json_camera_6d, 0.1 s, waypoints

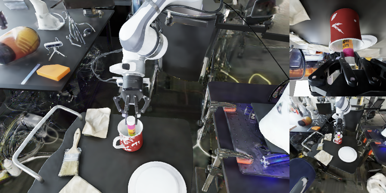R -49 90 724, -4 99 -14, 100 3 -6, 30. Camera 669, 0 -75 -66
{"arm": {"position": [-0.049, 0.090, 0.724], "rotation": [0.058, 0.139, 0.989, 0.998, 0.031, -0.063], "gripper": 0.030}}

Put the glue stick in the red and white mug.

{"arm": {"position": [-0.054, 0.097, 0.733], "rotation": [0.041, 0.105, 0.994, 0.998, 0.044, -0.046], "gripper": 0.000}}
